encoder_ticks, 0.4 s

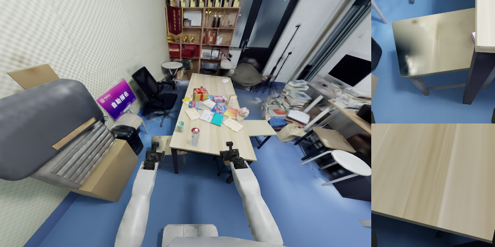R joints 6 -9 1 97 1 -41 1, 592 -281 132, 77 -7 -63, 4 -99 15, 89. L joints -7 9 -1 -98 0 41 1, 587 278 129, 77 5 -64, -4 -99 -13, 89. Torso joints -170. Base. Camera 156 59 875, 71 -1 -70, 0 -100 1
2116,1950,2055,3155,2057,1584,2057,89,1972,2145,2042,935,2049,2514,2058,89,-170,0,0,2048

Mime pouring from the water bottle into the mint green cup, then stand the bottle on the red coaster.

2116,1950,2055,3155,2057,1584,2057,89,1972,2145,2042,935,2049,2514,2058,89,-170,20,2,2063
